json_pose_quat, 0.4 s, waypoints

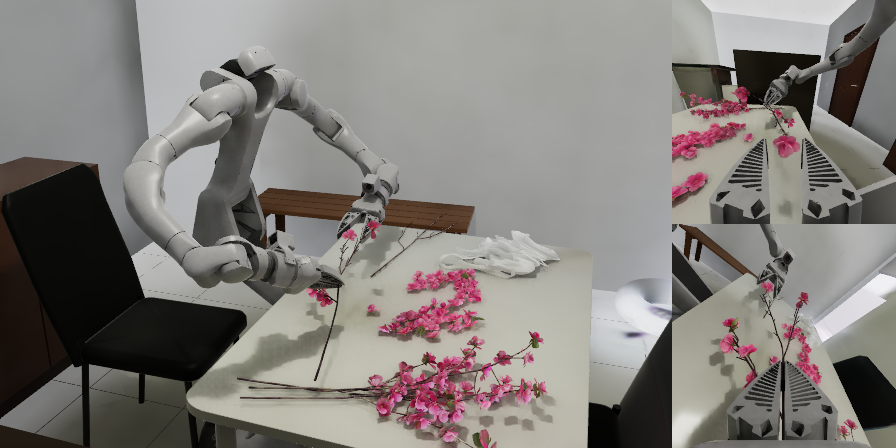R 372 -317 124, 42 79 -44, 76 -4 64, 4. L 307 -28 130, -5 -97 -25, -100 4 5, 61. Camera 874 -1733 823, -32 88 -34, 94 34 0
{"right": {"position": [0.372, -0.317, 0.124], "rotation": [0.075, -0.497, -0.689, -0.522], "gripper": 0.004}, "left": {"position": [0.307, -0.028, 0.130], "rotation": [0.454, 0.558, -0.561, 0.409], "gripper": 0.061}}

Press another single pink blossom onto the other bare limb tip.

{"right": {"position": [0.371, -0.316, 0.123], "rotation": [0.077, -0.497, -0.689, -0.522], "gripper": 0.000}, "left": {"position": [0.306, -0.027, 0.132], "rotation": [0.455, 0.555, -0.561, 0.413], "gripper": 0.066}}
